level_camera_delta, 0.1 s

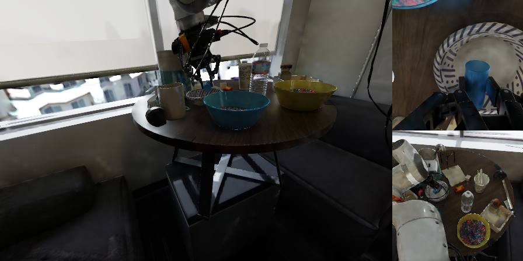R 34 129 603, 23 96 15, -97 22 12, 28. Camera 202, -3 47 88, 100 6 0

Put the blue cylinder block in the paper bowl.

R507494504500500500472
